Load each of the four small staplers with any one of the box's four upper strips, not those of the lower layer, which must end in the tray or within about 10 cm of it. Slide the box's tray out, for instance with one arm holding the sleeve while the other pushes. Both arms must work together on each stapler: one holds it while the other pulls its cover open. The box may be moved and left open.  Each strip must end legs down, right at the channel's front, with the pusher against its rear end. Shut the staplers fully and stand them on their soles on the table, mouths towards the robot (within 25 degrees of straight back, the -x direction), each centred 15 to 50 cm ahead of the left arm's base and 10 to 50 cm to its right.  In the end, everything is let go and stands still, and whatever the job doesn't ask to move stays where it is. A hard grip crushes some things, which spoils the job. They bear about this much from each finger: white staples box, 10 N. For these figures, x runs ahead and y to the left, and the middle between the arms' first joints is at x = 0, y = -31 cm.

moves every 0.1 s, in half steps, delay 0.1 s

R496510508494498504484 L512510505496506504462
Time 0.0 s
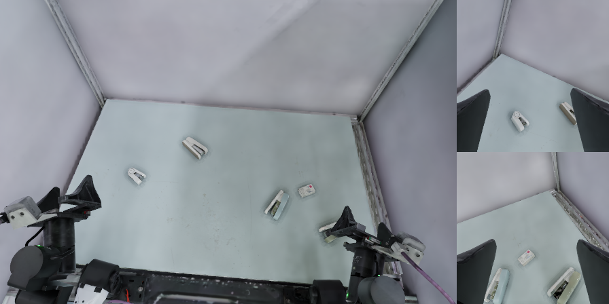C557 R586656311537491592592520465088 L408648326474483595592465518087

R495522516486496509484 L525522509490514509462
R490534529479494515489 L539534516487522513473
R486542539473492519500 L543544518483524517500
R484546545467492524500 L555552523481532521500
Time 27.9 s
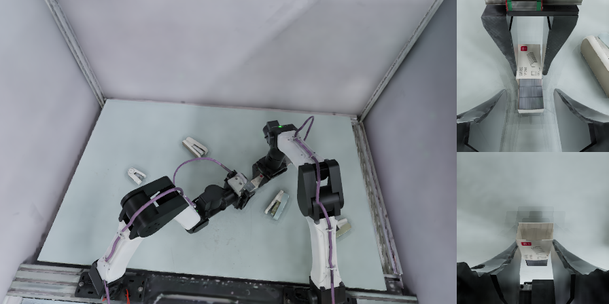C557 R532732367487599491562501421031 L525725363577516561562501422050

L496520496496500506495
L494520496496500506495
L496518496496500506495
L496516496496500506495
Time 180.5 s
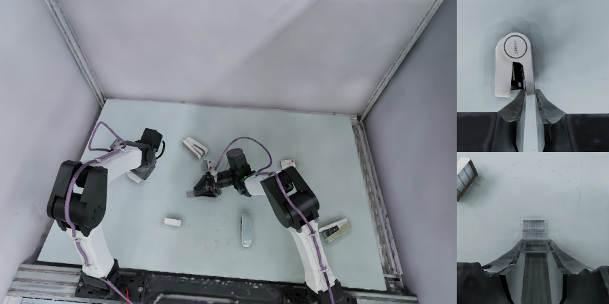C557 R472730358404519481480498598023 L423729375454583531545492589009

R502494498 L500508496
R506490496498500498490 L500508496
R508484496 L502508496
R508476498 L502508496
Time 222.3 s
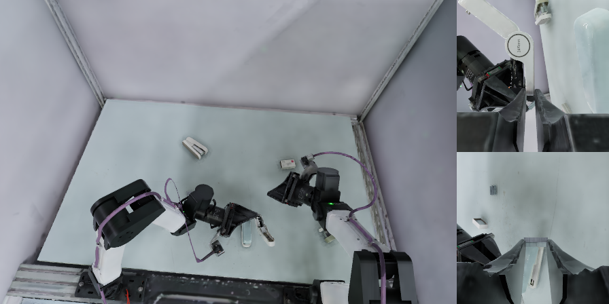C557 R539708348438552559570570513024 L526710326595520476485597519008

R500462472448536509490
R500460472448538507490
R500458470448538507490
R500456470450540505490
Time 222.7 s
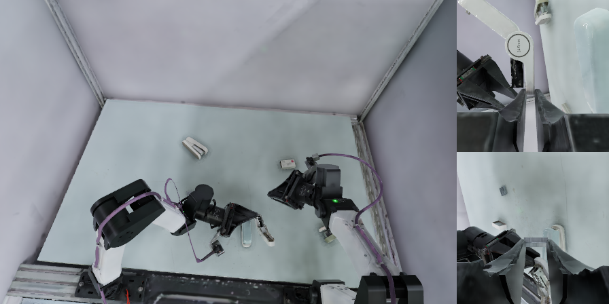C557 R539701343445562556567573486024 L526710326595520476485597519008

R500456468450540505490
R502458468452542503490
R502460468452542501490
R504466468454544498490
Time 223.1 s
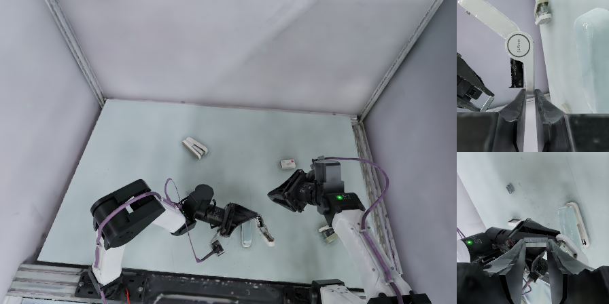C557 R538694338452572551560569460024 L526710326595520476485597519008

R504470468454544498490
R504478466456546496490
R506484468456548494490
R504494468459550490490
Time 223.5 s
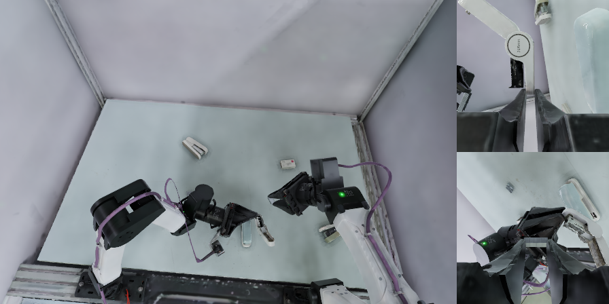C557 R537689333461581543551558436024 L526710326595520476485597519008

R506504472461552488490
R504524472465552486490
R505538476469550484490
R503544480475540485490
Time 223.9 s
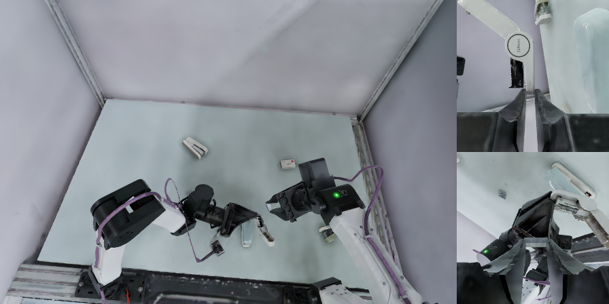C557 R535689327472589535538544418024 L526710326595520476485597519008

R503550482479532485490
R505556484481526485490
R503554488485520485490
R506544494489514489490
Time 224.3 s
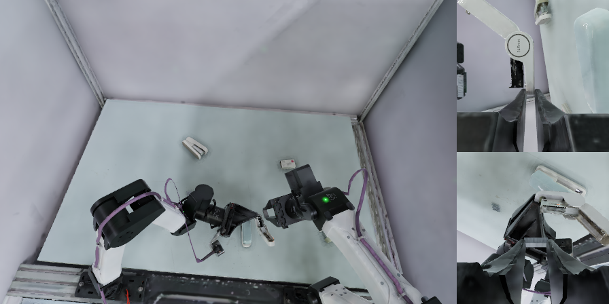C557 R533694323480593530529535411024 L526710326595520476485597519008

R506542500491510490490
R504536508496506492490
R501534510498504492490
R499532510498502492490
